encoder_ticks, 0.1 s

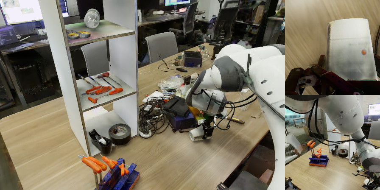R joints -22 50 -15 -102 35 148 55, 504 -368 32, 6 12 -99, 88 -47 0, 78. Camera 61 432 836, 65 -54 -53, -63 -77 0
1792,2621,1878,886,2452,3727,2668,78

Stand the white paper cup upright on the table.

1813,2631,1855,900,2430,3724,2686,78
